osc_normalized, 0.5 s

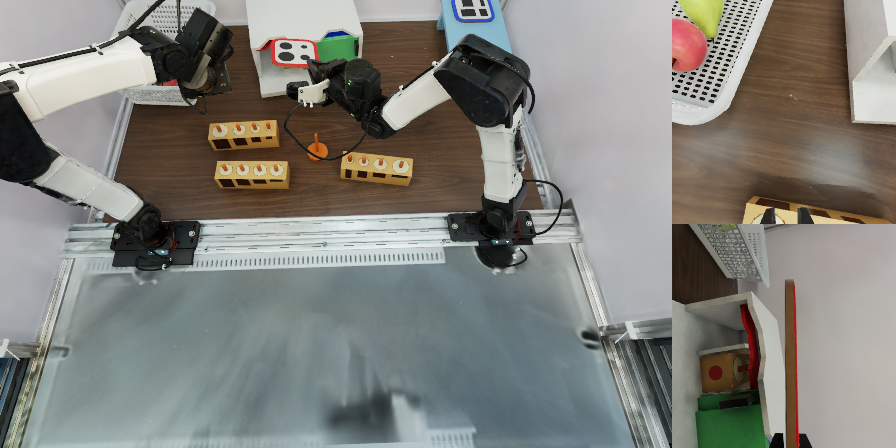R 374 18 163, 79 62 -4, 15 -13 98, 5. L 317 254 172, 65 16 -74, 22 -97 -2, 9. Camera -291 -23 746, 39 -1 -92, -3 -100 0

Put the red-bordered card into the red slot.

[0.066, 0.104, -0.180, -0.124, -0.115, 0.081, 1.00, 0.000, 0.000, 0.000, 0.000, 0.000, 0.000, 0.80]
